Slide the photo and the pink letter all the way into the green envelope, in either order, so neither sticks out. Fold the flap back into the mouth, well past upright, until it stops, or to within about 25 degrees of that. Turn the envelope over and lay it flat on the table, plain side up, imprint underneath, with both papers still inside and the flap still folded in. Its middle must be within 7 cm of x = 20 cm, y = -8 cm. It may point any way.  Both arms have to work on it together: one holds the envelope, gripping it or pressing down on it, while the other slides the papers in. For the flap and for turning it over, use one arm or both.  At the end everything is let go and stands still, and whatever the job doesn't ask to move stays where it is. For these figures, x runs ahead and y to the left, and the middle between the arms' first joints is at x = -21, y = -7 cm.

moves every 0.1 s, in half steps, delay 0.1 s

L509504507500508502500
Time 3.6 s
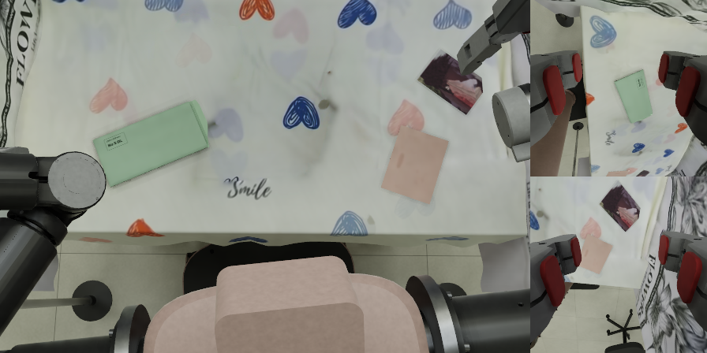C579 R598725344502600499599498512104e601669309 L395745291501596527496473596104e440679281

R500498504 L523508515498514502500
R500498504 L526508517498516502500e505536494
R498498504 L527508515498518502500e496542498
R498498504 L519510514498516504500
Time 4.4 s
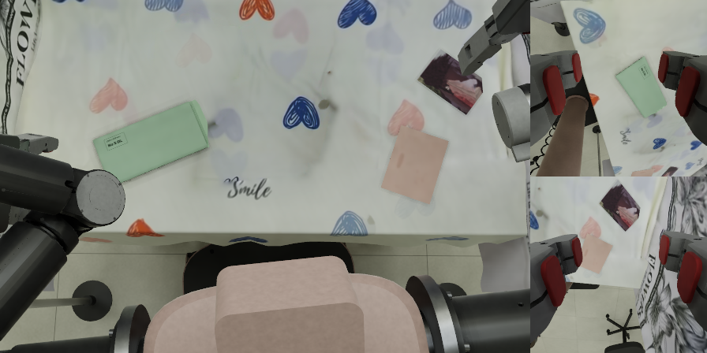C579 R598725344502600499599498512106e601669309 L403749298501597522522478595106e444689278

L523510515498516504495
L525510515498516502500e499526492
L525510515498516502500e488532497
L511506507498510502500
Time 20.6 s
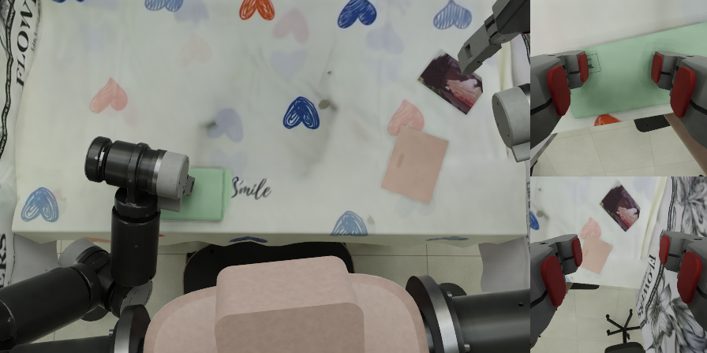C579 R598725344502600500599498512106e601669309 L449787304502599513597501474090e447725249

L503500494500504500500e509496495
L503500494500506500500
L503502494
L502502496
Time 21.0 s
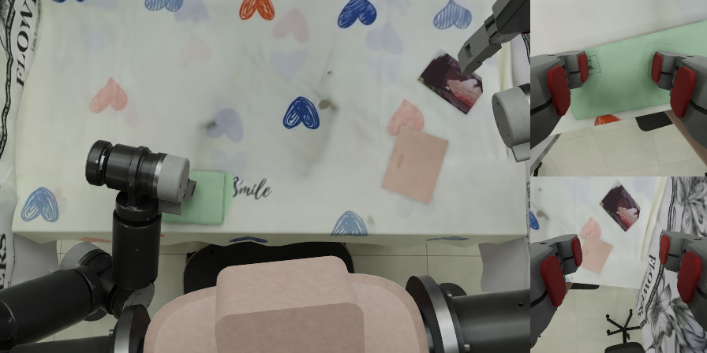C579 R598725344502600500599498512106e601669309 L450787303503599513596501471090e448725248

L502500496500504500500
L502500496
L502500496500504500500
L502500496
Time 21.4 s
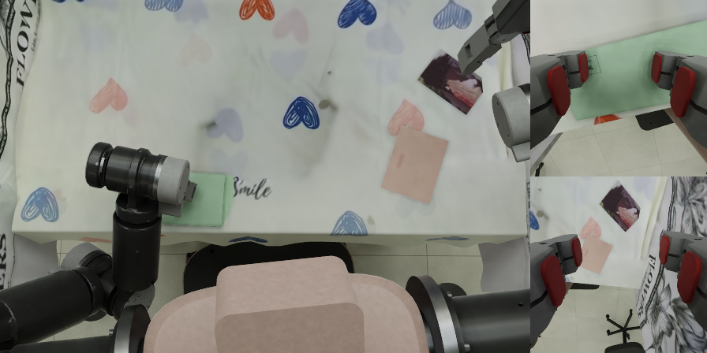C579 R598725344502600500599498512106e601669309 L450787302503599513595501469090e448725247

L502500496500504500500
L503500494
L502500496500504500500
L502500496
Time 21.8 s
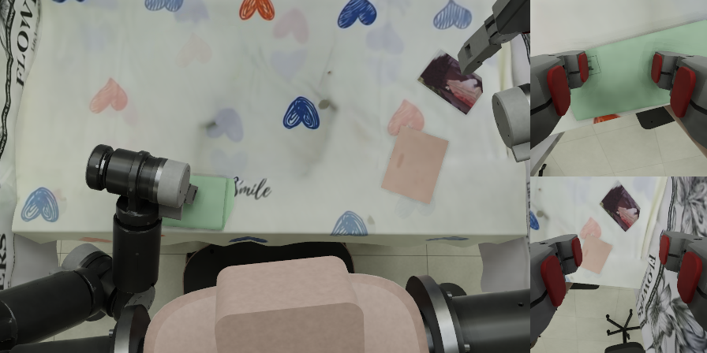C579 R598725344502600500599498512106e601669309 L451787301503599512594501466090e448725247

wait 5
L500502500
hold
L505502492500508500500
L509502487500514500500
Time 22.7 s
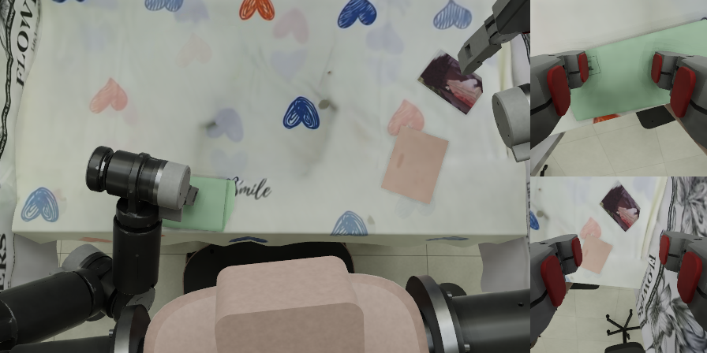C579 R598725344502600500599498512106e601669309 L451787301504599513593501464090e448726246

L507500491500508500500
L505500491500508500500
L507500489500510500500
L505500491500508500500
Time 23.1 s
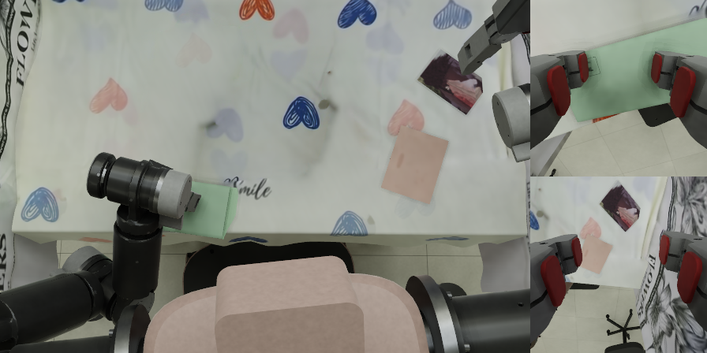C579 R598725344502600500599498512106e601669309 L453787298504599513590501457090e448726245

L505500492500508500500
L505502492500508500500
L505502491498508500500e509496493
L505500492500508500500e511496493
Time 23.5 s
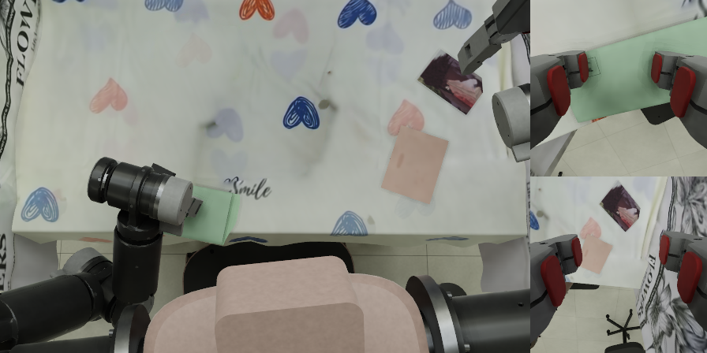C579 R598725344502600500599498512106e601669309 L454787297505599512587502451090e448727244

L505500492500506500500
L505500492500506500500
L505500494
L503502494500504500500
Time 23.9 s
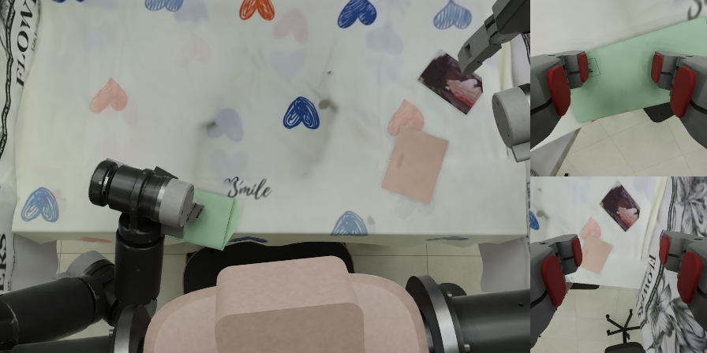C579 R598725344502600500599498512106e601669309 L455787295506599512586501448090e449727243

L503500494500506500500
L502500496
L502500498
L502500496500504500500
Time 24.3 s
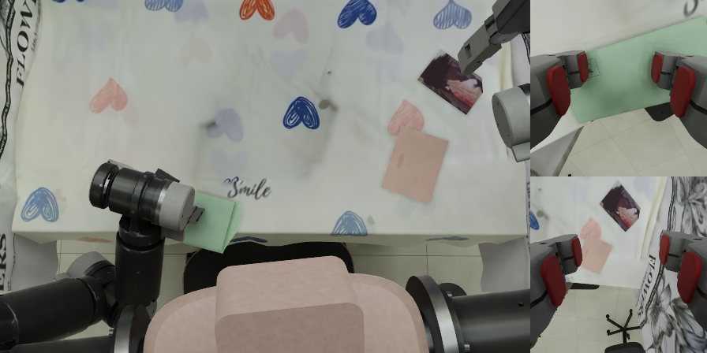C579 R598725344502600500599498512106e601669309 L455787295506599512584501446090e449727242

L502500496
L502502496500504500500
L503502494
L503500494498504500500
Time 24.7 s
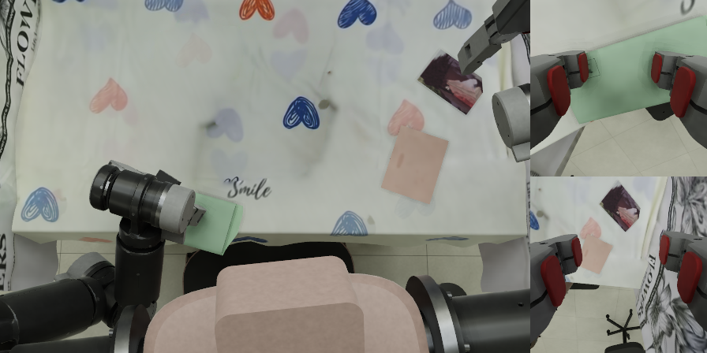C579 R598725344502600500599498512106e601669309 L456787294506599512583502444090e448727242

L502500496498506500500
L502500496
L502500496500504500500
hold
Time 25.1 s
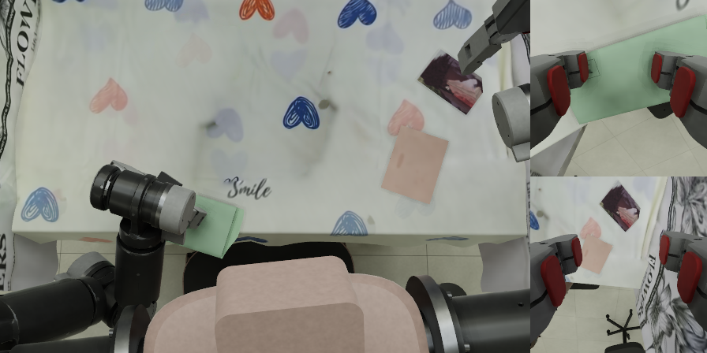C579 R598725344502600500599498512106e601669309 L457787293507599511581501441090e449727242

Le507498493
Le507498493
hold
hold
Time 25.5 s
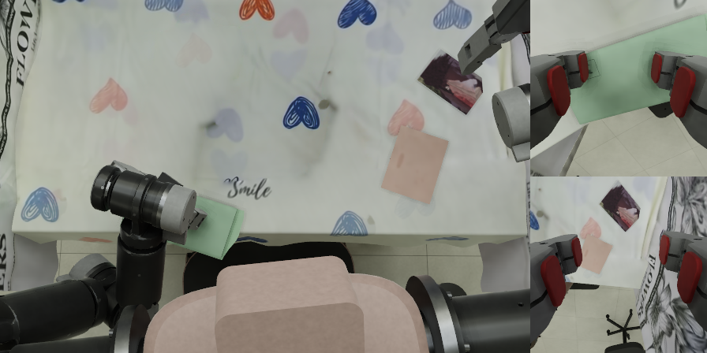C579 R598725344502600500599498512106e601669309 L457787293507599511580501440090e449727241

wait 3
L502500498
L504500498502502500500
L504500500
L504500498500504500500
L504500498
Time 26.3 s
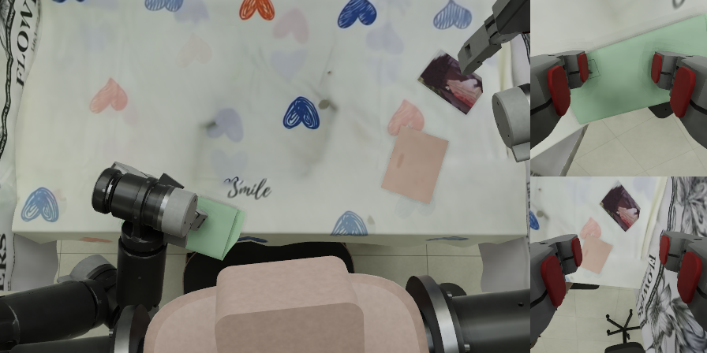C579 R598725344502600500599498512106e601669309 L457787292507599511579501439090e449727241

hold
L504500500500502500500
L506500499500504500500
L504500498
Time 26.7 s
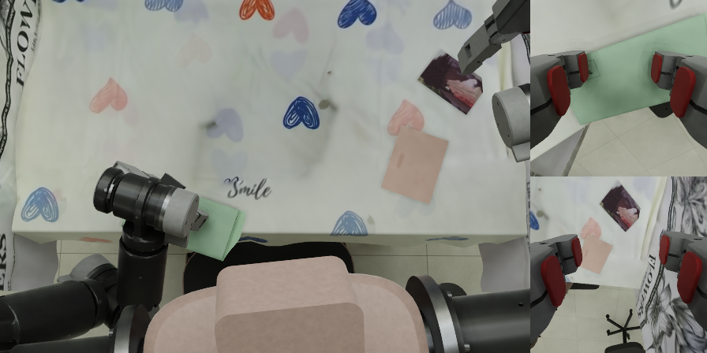C579 R598725344502600500599498512106e601669309 L458787292507599511578502438090e449727241

L504502498500504500500
L504502498
L504500500
hold
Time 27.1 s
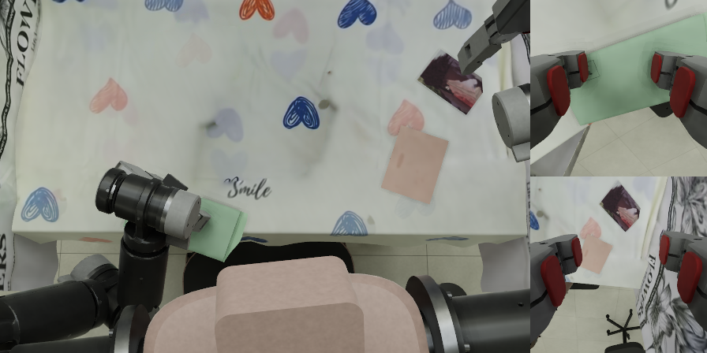C579 R598725344502600500599498512106e601669309 L459787292507599511577501437090e449727241

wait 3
L500498498
hold
L498500500498502500500
L496500500498504500500
L496500500
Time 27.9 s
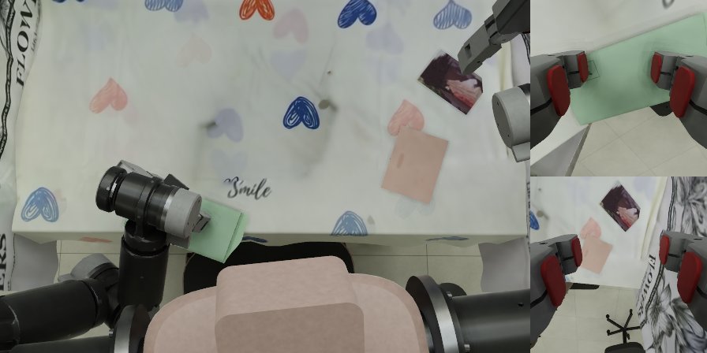C579 R598725344502600500599498512106e601669309 L459787292507599510576501435090e449727241

L496500502500504500500
hold
hold
hold
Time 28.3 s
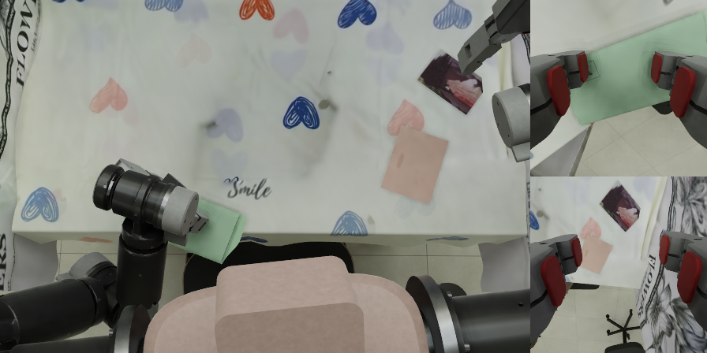C579 R598725344502600500599498512106e601669309 L459787292508599510575501434090e449727242

hold
Re500502500
R500502500500502500500e500502500
R500504500500506500500e500504500
R500504500500508500500e502504500
R498506500500512500500e502506500
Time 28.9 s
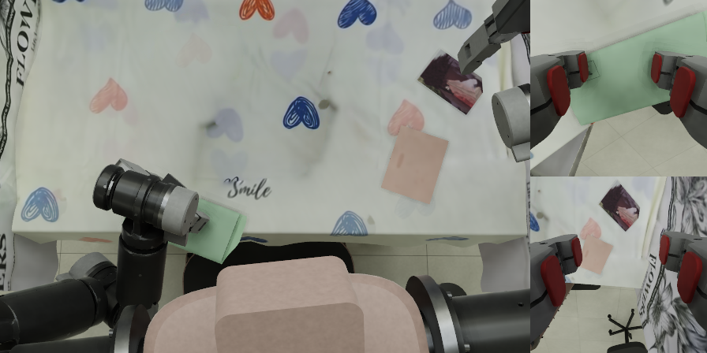C579 R598725344502600499600498509106e601670309 L459787292508599510575501434090e449727242

R498508500500514500500e500506500
R498510500498516500500e500508500
R498510500498518502500e502508500
R498512500500520502500e502512500
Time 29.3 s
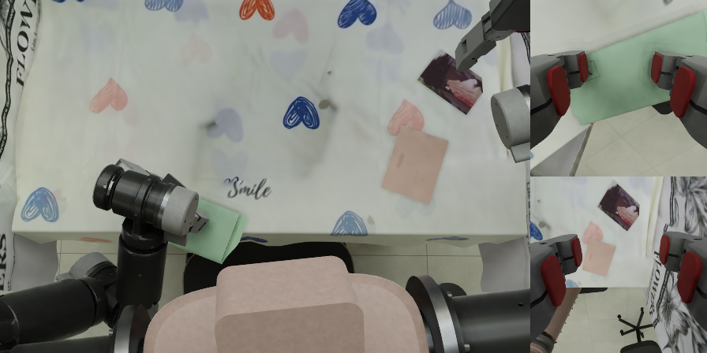C579 R598727344502600499600498496106e601671309 L459787292508599510575501434090e449727242

R496514500500524500500e502514502
R496514500498524500500e502512502
R498516500498526500500e502512500
R496516498500528500500e504516500
